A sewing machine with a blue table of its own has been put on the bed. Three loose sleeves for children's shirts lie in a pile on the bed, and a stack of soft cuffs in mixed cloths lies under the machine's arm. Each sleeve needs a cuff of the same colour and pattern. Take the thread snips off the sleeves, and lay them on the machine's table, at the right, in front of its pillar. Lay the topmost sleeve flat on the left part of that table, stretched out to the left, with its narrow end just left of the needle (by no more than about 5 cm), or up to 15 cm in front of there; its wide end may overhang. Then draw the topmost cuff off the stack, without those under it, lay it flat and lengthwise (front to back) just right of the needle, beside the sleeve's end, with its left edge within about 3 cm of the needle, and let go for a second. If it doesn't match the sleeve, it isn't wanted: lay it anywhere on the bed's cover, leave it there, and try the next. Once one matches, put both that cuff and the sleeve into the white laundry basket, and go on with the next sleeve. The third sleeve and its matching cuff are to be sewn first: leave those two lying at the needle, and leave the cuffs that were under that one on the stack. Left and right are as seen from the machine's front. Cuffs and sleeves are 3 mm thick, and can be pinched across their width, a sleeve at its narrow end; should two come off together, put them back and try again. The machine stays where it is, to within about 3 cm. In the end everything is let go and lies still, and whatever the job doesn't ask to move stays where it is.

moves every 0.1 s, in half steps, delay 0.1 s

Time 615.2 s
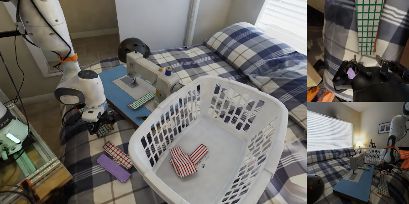C544 R440677372502600493578503562073e401510374

R511522500
R513520501
R515518500
R515518500
R513518499
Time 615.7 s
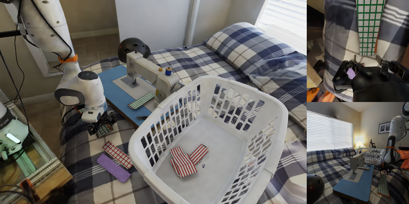C544 R440678372501600493578503562073e402511374

R508514499
R504508500
R503502501
hold
R499496503
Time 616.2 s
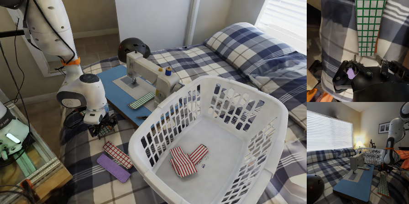C544 R441680372502600494577502563073e404513374

R498496501
R498496501
R498496501
R497496499
R497496499
R497496499
R497496499
R497496499
R497496499
R497496499
R497496499
R497496499
hold
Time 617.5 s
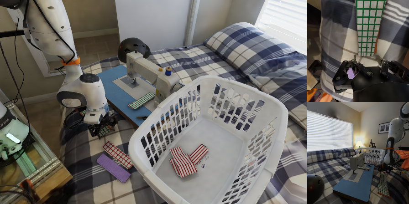C544 R441680372502600494577502564073e404513374

hold
hold
hold
hold
hold
R502500499500500500473
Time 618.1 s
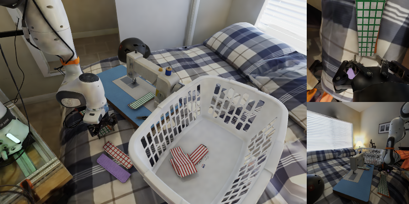C544 R441680372502600494577502564073e404513374

R502500499500500500473
R502500499500500500476
R502500499500500500486
R500502500500500500489
R500502500500500500489
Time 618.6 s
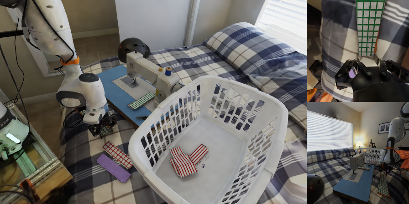C544 R441680372502600494577502564057e403512374

R500502500500500500489
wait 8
R496470506
R492438512502500499490
R477398529503500501490
R458366547
R444346564506500504490
R447378556506500504490
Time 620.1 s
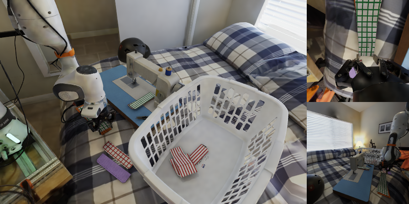C544 R441669374503600493577502564057e394505373

R437380558508502503490
R437380553506502504490
R435368558506502504490
R431356571509502505490
R429348576512502504490
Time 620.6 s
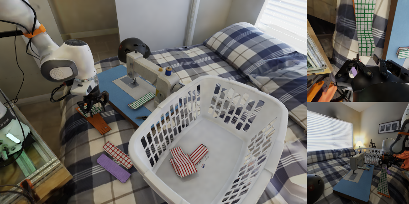C544 R433648384502600494577502564057e371491362

R432348579512502504490
R434350582512502502490
R436358593510500503490
R438366598505498502490
R445376610504496505490
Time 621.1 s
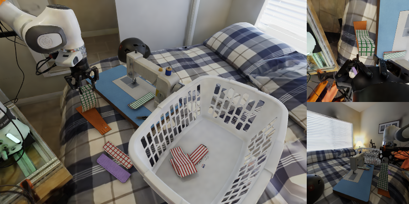C544 R423624398501600498577500564057e352487339

R450386621503496507490
R458408622503496507490
R467430617501496508490
R471446611502498510490
R478466584500498511490
